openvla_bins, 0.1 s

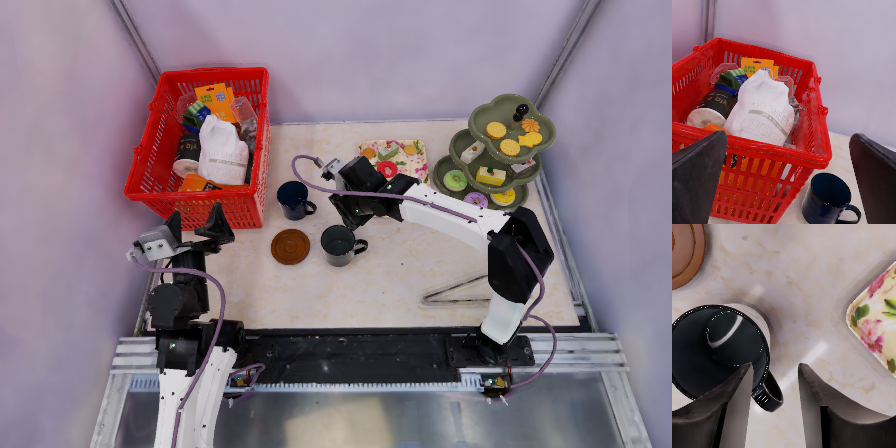R 36 -19 943, -39 3 92, 71 -62 32, 33. L -275 -24 723, -17 -97 19, 96 -20 -21, 86. Camera 954, -4 -49 -87

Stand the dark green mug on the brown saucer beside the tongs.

125 128 130 129 126 129 115 128 128 128 128 128 128 255
